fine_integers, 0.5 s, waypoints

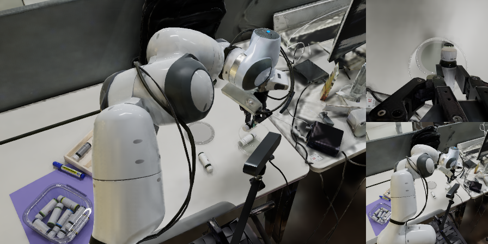R 409 -546 145, -4 0 -100, 97 22 -4, 20. Camera -171 6 1002, 59 -30 -75, -44 -90 0
40866,-54624,14548,-19354,-24264,384,2018

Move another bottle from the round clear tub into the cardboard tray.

50260,-37474,14627,-18063,-25253,295,1087
